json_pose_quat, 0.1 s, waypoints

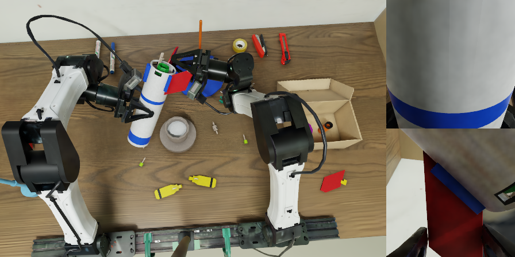R 476 0 228, 21 97 13, -19 -9 98, 44. L 371 85 173, -14 -90 -42, -87 -10 48, 69. Camera 54 -25 835, 34 -2 -94, -7 -100 0
{"right": {"position": [0.476, 0.000, 0.228], "rotation": [0.141, 0.017, 0.658, 0.740], "gripper": 0.044}, "left": {"position": [0.371, 0.085, 0.173], "rotation": [0.488, 0.707, -0.461, 0.223], "gripper": 0.069}}

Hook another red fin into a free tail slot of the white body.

{"right": {"position": [0.459, 0.019, 0.210], "rotation": [0.099, -0.007, 0.669, 0.737], "gripper": 0.000}, "left": {"position": [0.375, 0.082, 0.175], "rotation": [0.501, 0.698, -0.453, 0.238], "gripper": 0.028}}
